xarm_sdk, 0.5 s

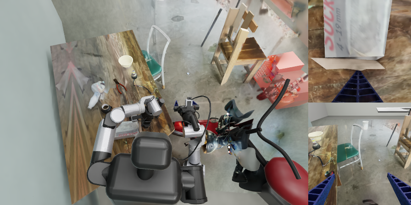R 534 -221 191, 96 14 -25, 15 -99 0, 103. L 399 70 21, -10 33 -94, 97 26 -1, 0. Camera -119 -34 1185, 53 2 -85, 6 -100 2
right.set_servo_cartesian([534.1, -220.6, 190.5, 179.3, -75.2, 9.2])
right.set_gripper_position(850)
left.set_servo_cartesian([399.2, 69.5, 21.1, -179.6, -20.4, 104.9])
left.set_gripper_position(0)

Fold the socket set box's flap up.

left.set_servo_cartesian([396.7, 80.7, 28.3, -179.9, -19.7, 105.0])
